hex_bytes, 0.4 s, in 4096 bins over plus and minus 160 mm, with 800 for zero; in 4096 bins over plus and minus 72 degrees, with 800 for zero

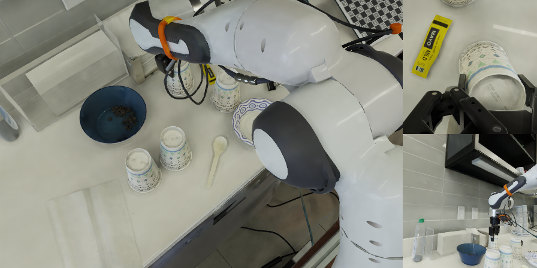R -60 797 606, 1 100 -3, -63 -1 -77, 66. Camera 882, 0 89 45, 100 0 0

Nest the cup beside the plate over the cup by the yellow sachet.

7F67FF83C8058057FF423
